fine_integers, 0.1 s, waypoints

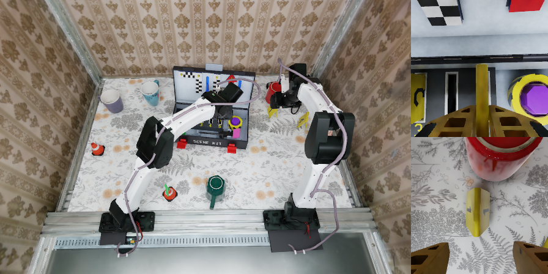R 465 -322 110, 41 3 -91, 7 -100 0, 51. L 432 -57 99, 53 -7 -84, -14 -99 0, 7. Camera -159 8 901, 51 0 -86, -1 -100 -1
46518,-32189,11035,-30570,-1059,-6504,5102,43214,-5699,9932,29739,-2068,8694,729

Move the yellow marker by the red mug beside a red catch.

48387,-31686,7198,-30635,-529,-6511,5084,43191,-5825,9353,29720,-1955,8692,0
